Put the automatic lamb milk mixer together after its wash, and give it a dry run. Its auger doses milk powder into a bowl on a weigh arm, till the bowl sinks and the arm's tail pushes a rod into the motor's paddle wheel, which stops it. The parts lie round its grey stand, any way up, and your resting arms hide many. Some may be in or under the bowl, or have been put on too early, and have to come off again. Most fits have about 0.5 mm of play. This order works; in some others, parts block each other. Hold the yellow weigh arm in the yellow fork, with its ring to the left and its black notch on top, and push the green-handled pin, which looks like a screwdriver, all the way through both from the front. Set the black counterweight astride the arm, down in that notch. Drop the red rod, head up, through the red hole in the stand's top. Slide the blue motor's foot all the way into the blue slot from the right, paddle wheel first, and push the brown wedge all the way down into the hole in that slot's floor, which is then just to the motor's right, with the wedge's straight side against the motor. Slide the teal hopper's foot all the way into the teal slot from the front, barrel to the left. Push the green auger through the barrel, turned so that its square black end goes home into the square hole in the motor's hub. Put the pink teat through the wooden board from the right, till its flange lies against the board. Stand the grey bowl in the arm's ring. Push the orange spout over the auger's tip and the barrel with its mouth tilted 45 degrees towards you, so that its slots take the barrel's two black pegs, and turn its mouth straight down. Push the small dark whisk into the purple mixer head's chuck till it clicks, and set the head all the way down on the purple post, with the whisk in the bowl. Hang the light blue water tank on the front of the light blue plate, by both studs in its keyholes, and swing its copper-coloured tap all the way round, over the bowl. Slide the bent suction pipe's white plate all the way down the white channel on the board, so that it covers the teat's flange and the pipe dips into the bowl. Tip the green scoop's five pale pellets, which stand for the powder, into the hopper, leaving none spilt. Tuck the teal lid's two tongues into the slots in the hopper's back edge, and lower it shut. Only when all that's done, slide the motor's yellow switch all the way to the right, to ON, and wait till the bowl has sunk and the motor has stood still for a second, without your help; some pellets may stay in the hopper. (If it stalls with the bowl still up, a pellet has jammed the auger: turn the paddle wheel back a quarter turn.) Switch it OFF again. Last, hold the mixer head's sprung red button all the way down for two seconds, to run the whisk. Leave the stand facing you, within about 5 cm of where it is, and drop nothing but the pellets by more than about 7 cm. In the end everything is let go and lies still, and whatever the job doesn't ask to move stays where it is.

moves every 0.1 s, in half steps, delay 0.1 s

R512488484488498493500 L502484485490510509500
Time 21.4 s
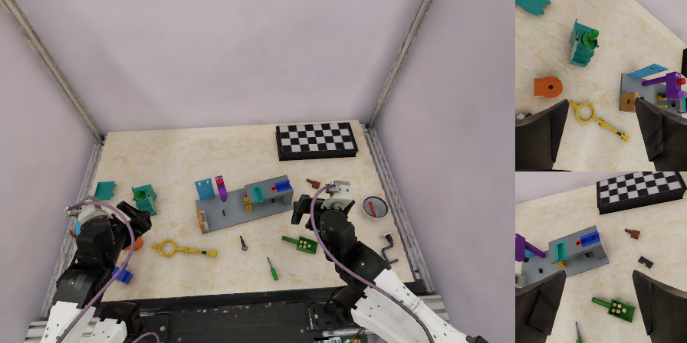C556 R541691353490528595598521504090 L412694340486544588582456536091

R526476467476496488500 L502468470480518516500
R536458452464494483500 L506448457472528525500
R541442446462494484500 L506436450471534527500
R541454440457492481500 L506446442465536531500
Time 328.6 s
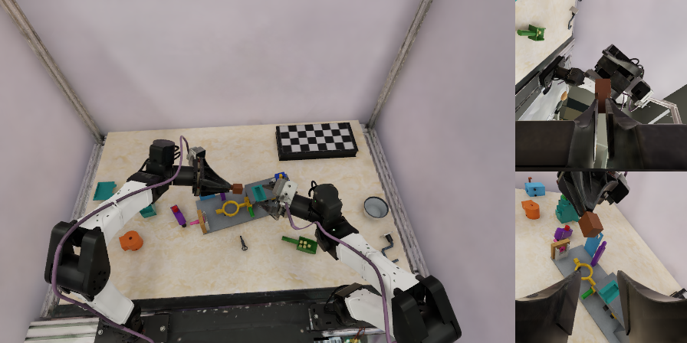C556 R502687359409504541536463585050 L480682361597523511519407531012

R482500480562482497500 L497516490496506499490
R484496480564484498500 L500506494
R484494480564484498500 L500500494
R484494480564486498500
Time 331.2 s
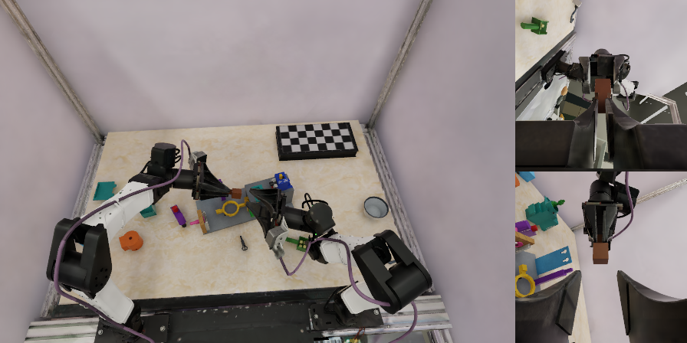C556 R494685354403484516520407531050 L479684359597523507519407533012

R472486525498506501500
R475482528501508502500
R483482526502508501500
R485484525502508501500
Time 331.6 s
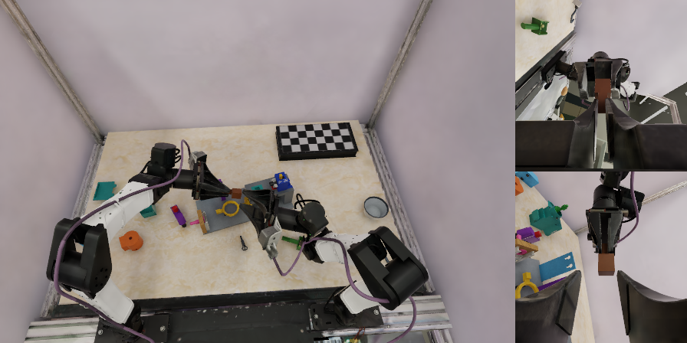C556 R489685354402485516520408533050 L479685359597523507519407533012

R484484523502506501500
R482482524504506501500
R481480522504506501500
R481480522504506501500
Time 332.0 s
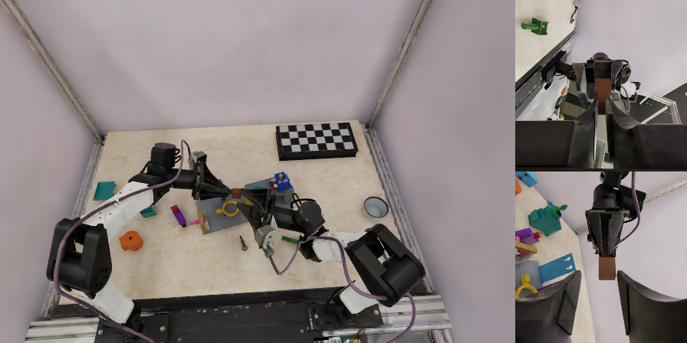C556 R487685355403485516520408534050 L479685359597523507519407533012

R487482520504506501500
R492484521504506501500
R495486520504506501500
R495484518504506501500
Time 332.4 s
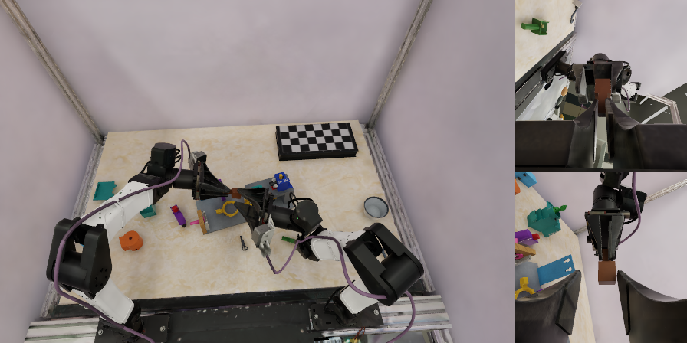C556 R486685355403485517520408534050 L479684359597523507519407532012

R495484518504504501500
R497482518504504501500
R496484516
R499492511
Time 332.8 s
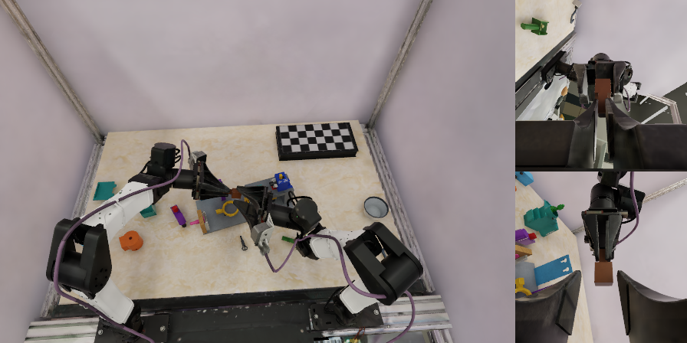C556 R485683356403484517521408532050 L479684359597523507519407532012

R502500506
hold
hold
R500500500500500500460
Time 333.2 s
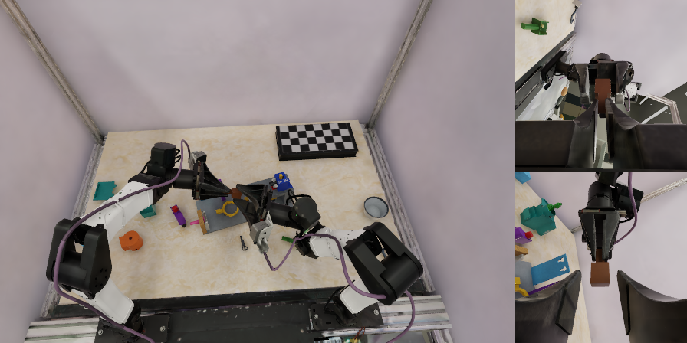C556 R485683357403485518521407532050 L479684359597523507519407533012

R500498500500500500460
R500498500500500500462
R502500499500500500480
R500500500500500500480
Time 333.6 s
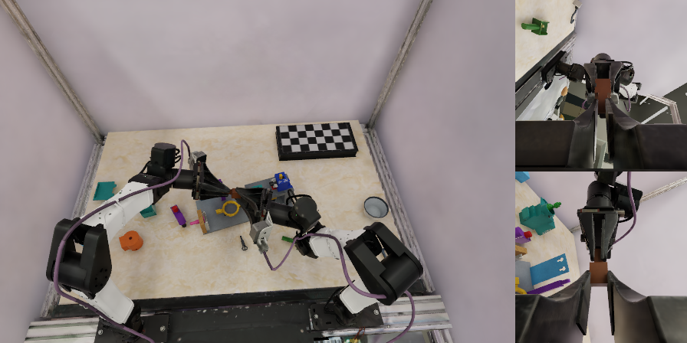C556 R485683357403484518521407531022 L479685359597523507519407533012

R499500498500500500480
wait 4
L500498500500500500526
L500500500500500500526
L500500500500500500523
hold
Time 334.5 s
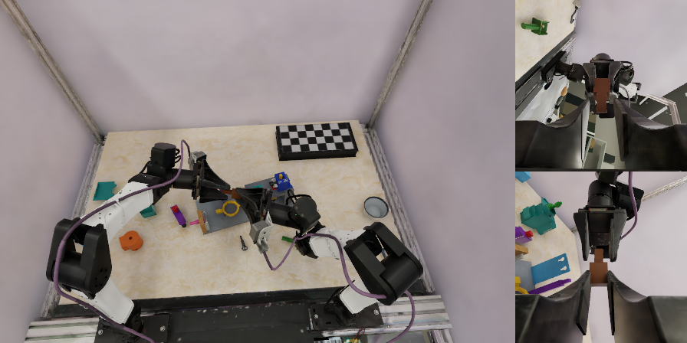C556 R485683358403485519520407532022 L479684359597523507519408533036

R501496498 L494498500
R501496498 L487496500
R501496498 L479494498
R501496498 L472492498
R501496498 L474494497
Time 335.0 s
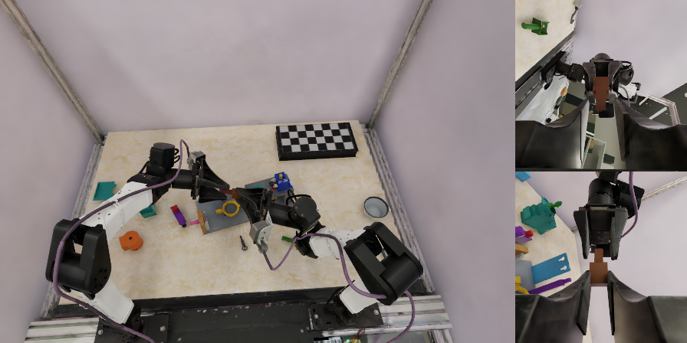C556 R485683358403485519520408532022 L478684360597523508519408533036

L477492494
R501496498 L479490494
L477488494
L477484494
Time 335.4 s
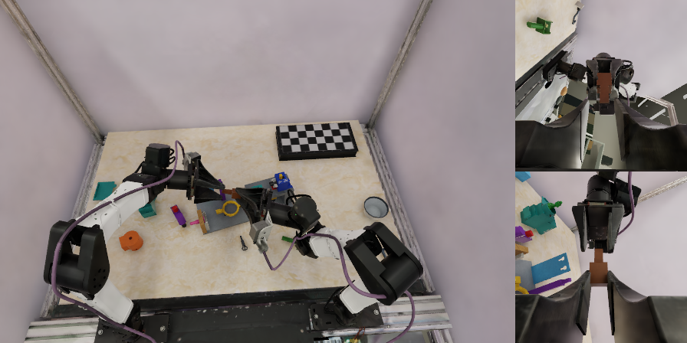C556 R485683358403485519520407532022 L475685360597524509520408535036

L477480494504504499500
L480478495506504498500
L484478496505504496500
L491482496505504496500
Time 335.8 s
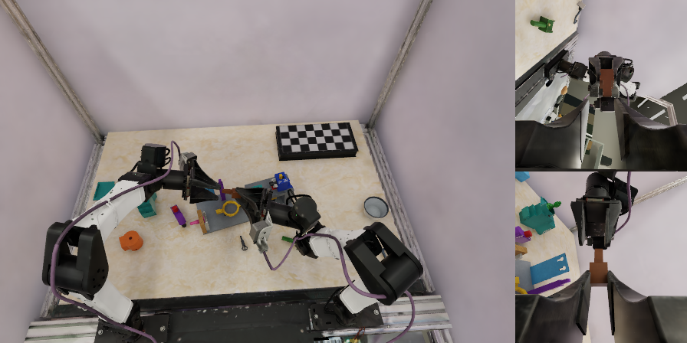C556 R485683358403484519521407531022 L472685359596525509520409535036

L494484495503506497500
L494486495503506497500
L495486497503504497500
L496486499505504496500
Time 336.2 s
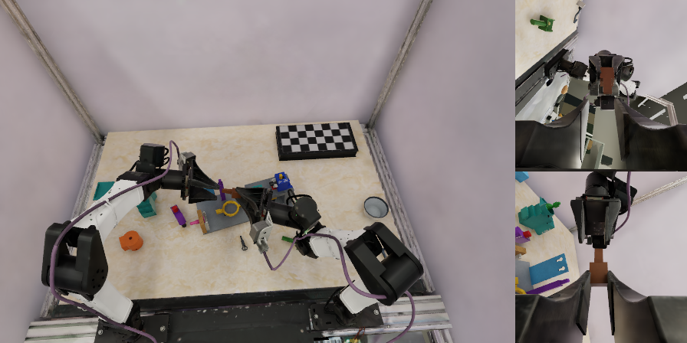C556 R485683358403484519521407531022 L472684359597525509520409535036

R500504500 L496488499
R500504500 L498490501
L500496500
hold
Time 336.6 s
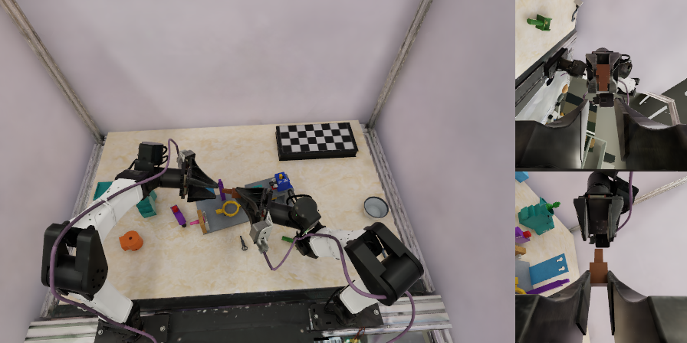C556 R485683357403484519521407531022 L471682359597523508519407532036

hold
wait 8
R508498506482502497490 L483506499509492510500
R515492514467506495490 L463510496518482520500
R522488519453508495490 L446512495527474529500
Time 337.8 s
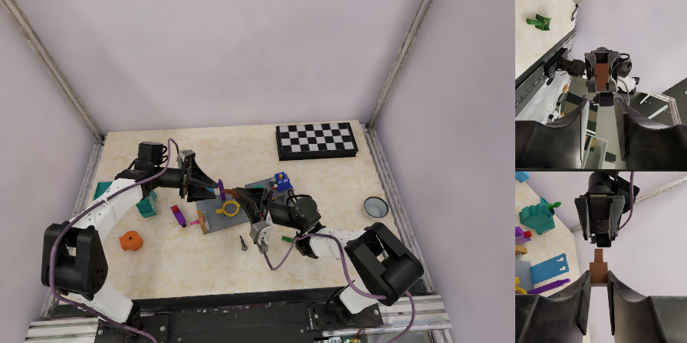C556 R486683357403485519520408533022 L471682359597523508520407531036

R524484524444510495490 L436516494533470534500
R525488534438512495490 L436524494534468538500
R523496537433512492490 L436536496533468540500
R525500534431514493490 L435542498531466541500
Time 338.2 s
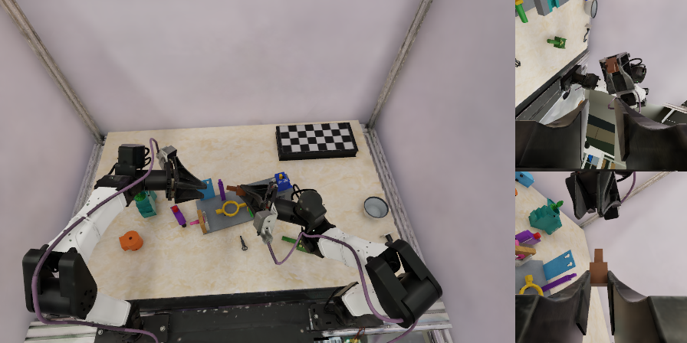C556 R489680359404491525521416550022 L462680357591532526528406517036

R526500532431514493490 L434540501531466541500
R527500529432516495490 L432538503533466540500
R529500529432516495490 L430536504533466542500
R533500526432516497490 L429536506533466542500
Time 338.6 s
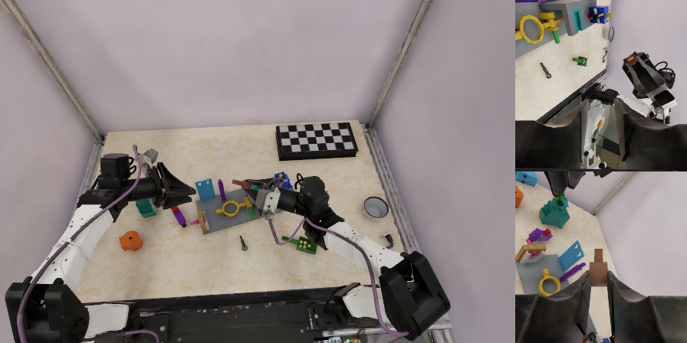C556 R493679363405501532523432570022 L453682355580540544541409507036

R532498524433518499490 L428534509535466542500
R534496523435518500490 L426532511535464542500
R533494521437518500490 L425528514537464541500
R535492521438520502490 L423524516539464541500
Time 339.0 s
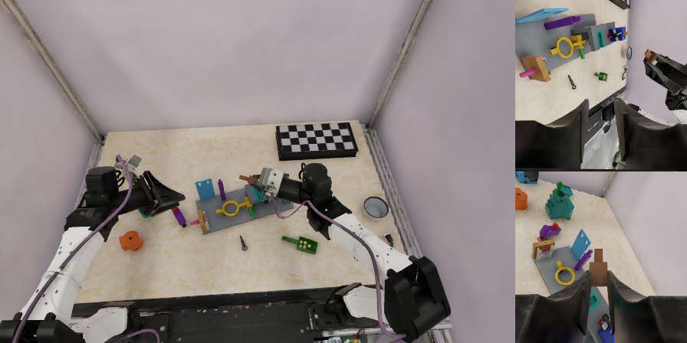C556 R498680367408512538529454584022 L445684353566544561555417500036

R535496521438520502490 L422520519539464541500
R535502519435520500490 L420518519539464541500
R533508520435522500490 L418514520541464542500
R535510519435522500490 L418512518541462542500
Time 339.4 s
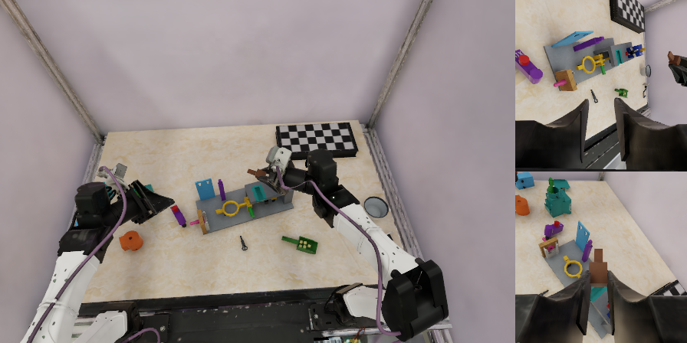C556 R503678371413522544539475589022 L436686351549542576569427495036

R534510517436524502490 L416510518541462542500
R537508518437524504490 L416506518541462542500
R535508519438526503490 L414504519541462540500
R534506517438526503490 L433502520532470530500
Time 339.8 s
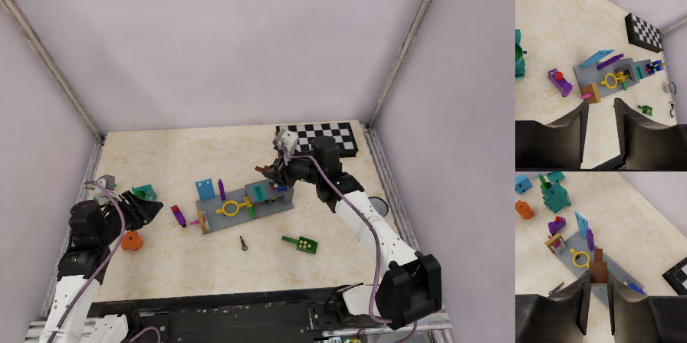C556 R509680375418533546549499587022 L427688350531534589581441494036

R534506515441526505490 L452498520523478520500
R535506513441528505490 L469492522514484513500
R535508513443530504490 L477494519509488510500
R535506513443530504490 L480502516506490507500
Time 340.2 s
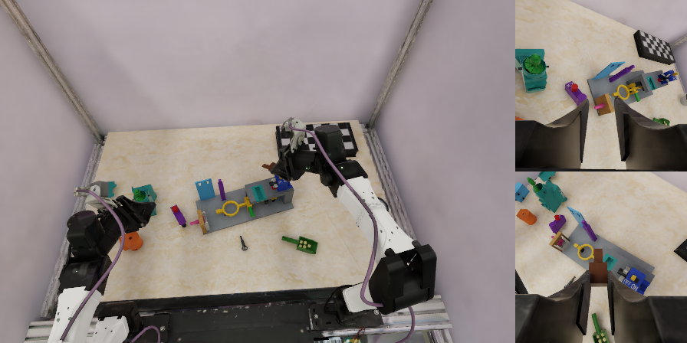C556 R514681378424544547560521577022 L422687350523526594586449494036

R533506513443530504490 L482502516504490507500
R535508513443532504490 L485504513504492505500
R532510511445532504490 L490504509501494504500
R532512509445534506490 L495502504
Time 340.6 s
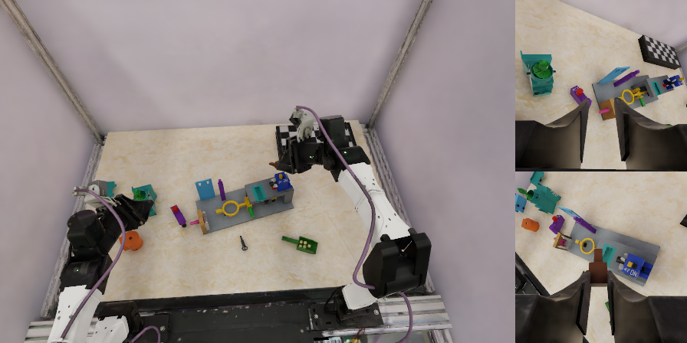C556 R519682381430554546570538561022 L420687352518525595587451496036

R532510509445534506490
R532510509447536505490
R532510509447536505490 L504500499
R529512506447538505490 L504500499
